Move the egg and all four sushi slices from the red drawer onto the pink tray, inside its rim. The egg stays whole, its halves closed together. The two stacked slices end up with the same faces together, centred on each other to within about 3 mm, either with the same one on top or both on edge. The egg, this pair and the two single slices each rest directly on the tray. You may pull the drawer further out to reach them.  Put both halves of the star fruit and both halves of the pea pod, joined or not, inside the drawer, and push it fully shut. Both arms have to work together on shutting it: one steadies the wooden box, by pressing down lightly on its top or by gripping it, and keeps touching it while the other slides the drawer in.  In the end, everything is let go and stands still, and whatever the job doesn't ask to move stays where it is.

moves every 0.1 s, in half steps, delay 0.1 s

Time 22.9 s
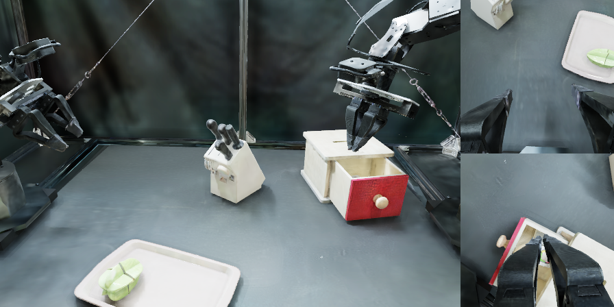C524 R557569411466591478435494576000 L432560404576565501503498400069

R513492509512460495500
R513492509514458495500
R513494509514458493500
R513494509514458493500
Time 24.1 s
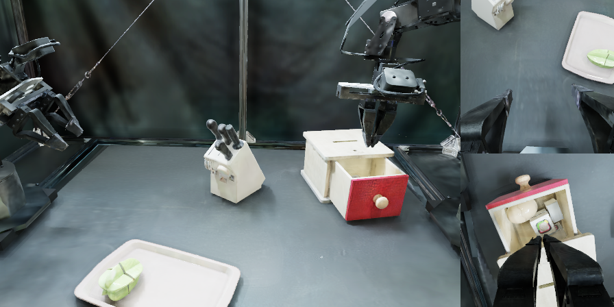C524 R568569417495599487400496507000 L432560404576565501503498400069

R504492502510470495500
R506492504510468495500
R504492502508472498500
R500492500504484500500
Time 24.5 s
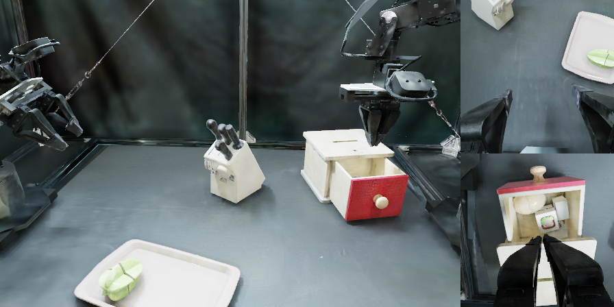C524 R570569418500600492401499488000 L432560404576565501503498400069

R498494496502492500500
R498496496
R496496494
R496496494
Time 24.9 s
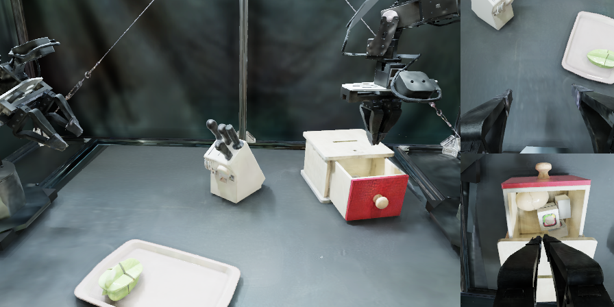C524 R571569418501600494401500484000 L432560404576565501503498400069

R496496494
R496496496
R496496498
R496496498
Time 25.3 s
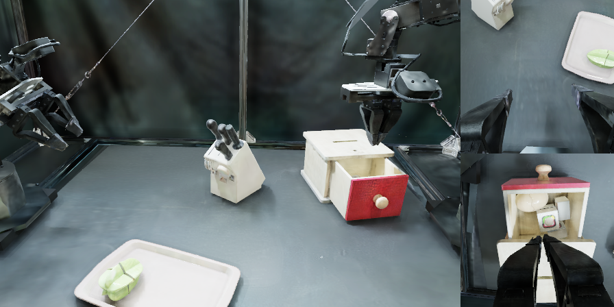C524 R570569418501600494401500483000 L432560404576565501503498400069

hold
hold
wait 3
R501524484506502502500
R500550468514502503500
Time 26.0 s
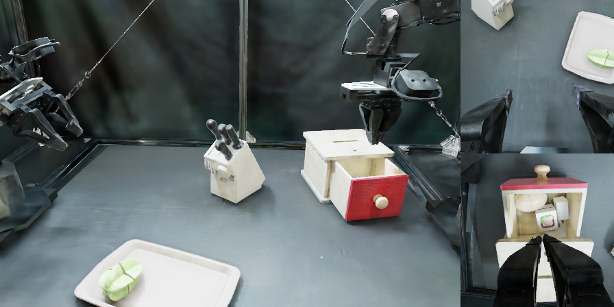C524 R570568417501600494401500483000 L432560404576565501503498400069

R502548470512500501500
R507552480508498500500
R509556489506500500500
R507564492
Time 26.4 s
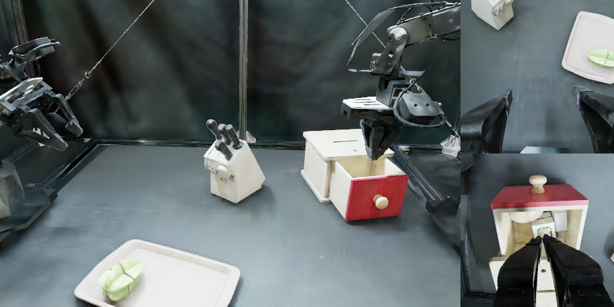C524 R569576413499600501401499483000 L432560404576565501503498400069

R508564494
R511546487
R513526477
R514514471
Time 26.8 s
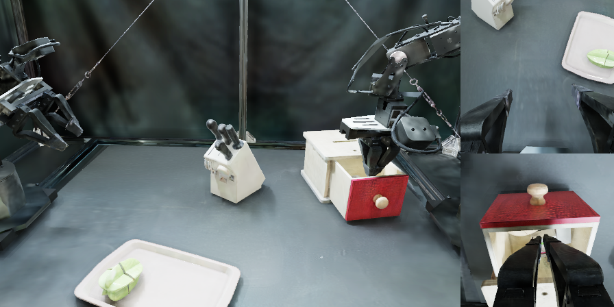C524 R569584412498600503401498484000 L432560404576565501503498400069

R514510469
R514508469
R514508469
R513508479
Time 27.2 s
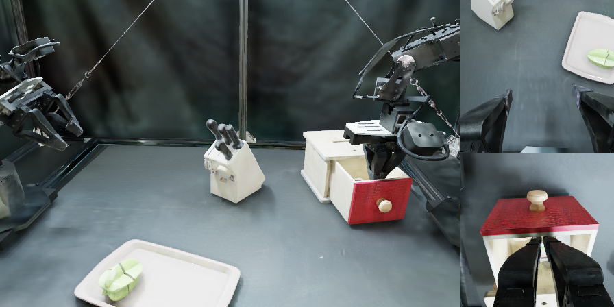C524 R570584407498600503401498484000 L432560404576565501503498400069

R511508491
R510494501
R509480509
R503456520500500496540
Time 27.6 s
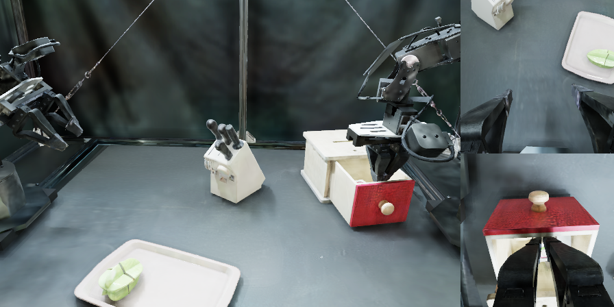C524 R570583405498600502401499483000 L432560404576565501503498400069

R500436532500502498540
R498440540494502498530
R497452542490502499511
R497466546488504497500
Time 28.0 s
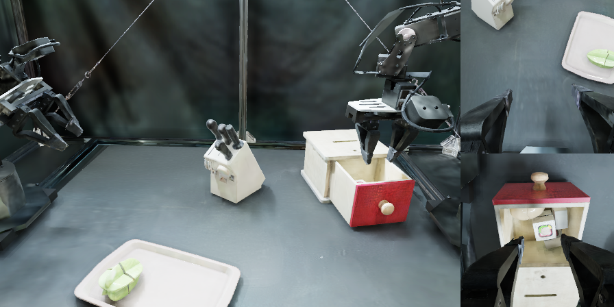C524 R570573410499600501402499482039 L432560404576565501503498400069

R495472546486504497500
R498484530490504497500
R501494516496504498500
R500500504
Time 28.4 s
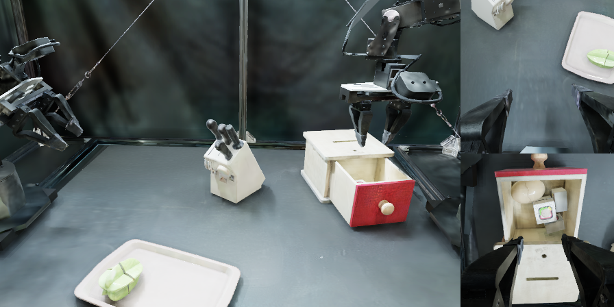C524 R569568416500600494401499483040 L432560404576565501503498400069

hold
hold
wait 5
R498512500504492508500
R496528496511484515500
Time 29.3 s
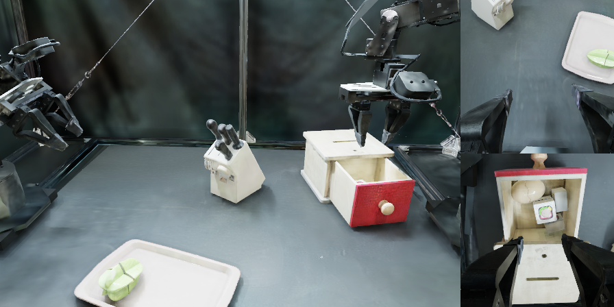C524 R569569417500600494402499483040 L432560404576565501503498400069

R498540494517480521500
R497542490517480521500
R499548488513482515500
R502552492509488509500
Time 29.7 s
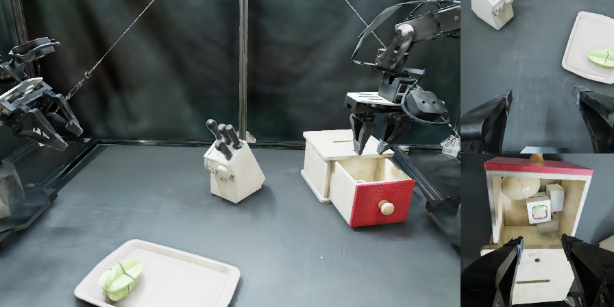C524 R568574417488599503404489472040 L432560404576565501503498400069

R504538494504492506500
R504534494
R506536494
R504536494
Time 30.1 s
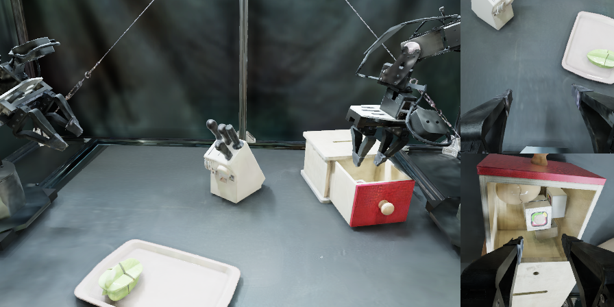C524 R568580417484598506406486468040 L432560404576565501503498400069

R506532494
R506528494
R504526494
R504526494
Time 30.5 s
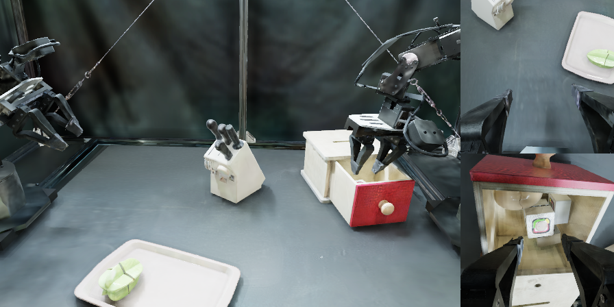C524 R567584417483598506406486468040 L432560404576565501503498400069

R506526494
R506522494
R506516494
R506512494
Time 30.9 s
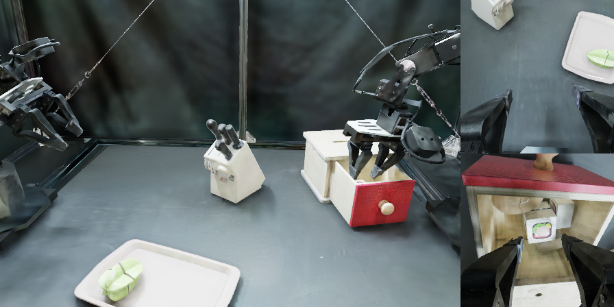C524 R567587417483598506406486468040 L432560404576565501503498400069

R506510494
R508508494
R508508494
R508508494
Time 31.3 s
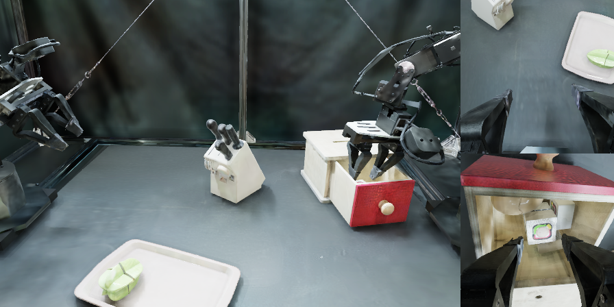C524 R567587417484599506406486468040 L432560404576565501503498400069

R504506496
R502504496
R502502498
hold
